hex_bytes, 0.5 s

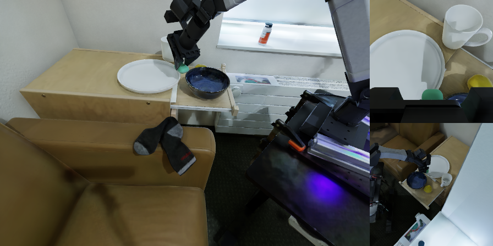R 6 318 611, -38 79 48, 80 1 60, 41. Camera 390, 4 72 69, 100 -6 0

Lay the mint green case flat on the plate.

A4D5A2B2BA898AB4EAFFF
